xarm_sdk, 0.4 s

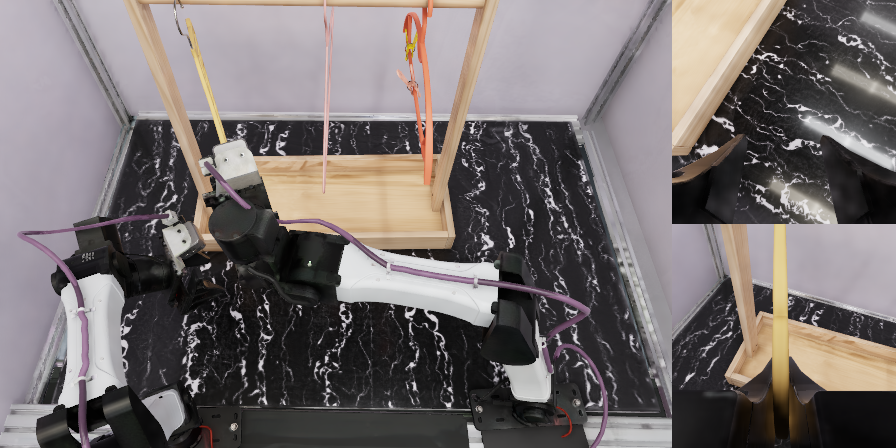R 285 164 343, 96 25 -9, 26 -97 5, 6. L 225 240 167, 39 -79 -46, -90 -44 -1, 64. Camera -182 40 960, 53 -3 -85, -7 -100 -1
right.set_servo_cartesian([285.0, 164.3, 342.9, 148.3, -84.0, 46.4])
right.set_gripper_position(56)
left.set_servo_cartesian([225.1, 240.1, 167.0, -179.0, -62.3, -65.0])
left.set_gripper_position(627)

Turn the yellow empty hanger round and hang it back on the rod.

right.set_servo_cartesian([295.5, 165.5, 366.0, 178.1, -87.7, 12.4])
right.set_gripper_position(0)
left.set_servo_cartesian([225.0, 240.0, 167.2, -179.0, -62.4, -65.0])
left.set_gripper_position(635)
